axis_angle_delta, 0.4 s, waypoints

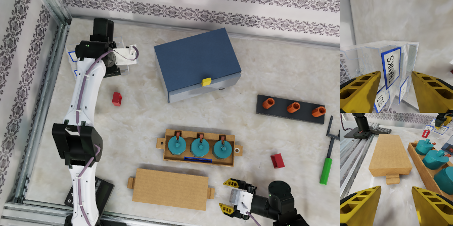R 165 -97 44, 14 86 -49, 99 -12 8, 58. L 568 341 70, 33 10 -94, -89 -29 -34, 57. Camera 188 83 946, 24 3 -97, 13 -99 0

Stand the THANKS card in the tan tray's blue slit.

right gripper: 5.7
left position: 0.0 0.1 0.1; rotation: 0.83 0.11 0.55 0.8; gripper: 5.7
